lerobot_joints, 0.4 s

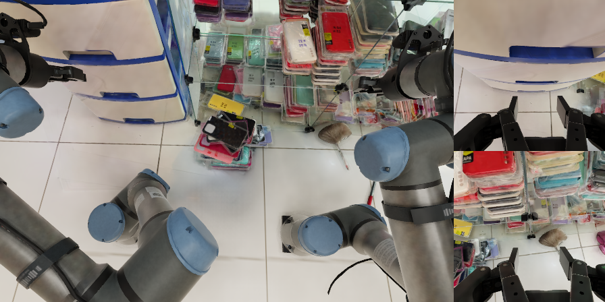R joints -72 -55 -107 -82 81 19, 370 -398 420, 45 -3 -89, -8 -100 -1, 54. L joints -39 -53 -108 -91 65 44, 367 401 413, 50 -5 -87, 3 -100 8, 53. Camera -4 -40 945, 33 1 -94, 6 -100 1
{"right_j1.pos": -72.3, "right_j2.pos": -55.2, "right_j3.pos": -107.4, "right_j4.pos": -82.1, "right_j5.pos": 80.8, "right_j6.pos": 19.1, "right_grip.pos": 62, "left_j1.pos": -38.6, "left_j2.pos": -53.4, "left_j3.pos": -108.3, "left_j4.pos": -91.0, "left_j5.pos": 65.3, "left_j6.pos": 43.5, "left_grip.pos": 61}

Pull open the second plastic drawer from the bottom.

{"right_j1.pos": -73.1, "right_j2.pos": -61.2, "right_j3.pos": -95.6, "right_j4.pos": -100.7, "right_j5.pos": 83.3, "right_j6.pos": 30.1, "right_grip.pos": 46, "left_j1.pos": -22.8, "left_j2.pos": -56.4, "left_j3.pos": -102.1, "left_j4.pos": -115.6, "left_j5.pos": 51.5, "left_j6.pos": 58.6, "left_grip.pos": 0}
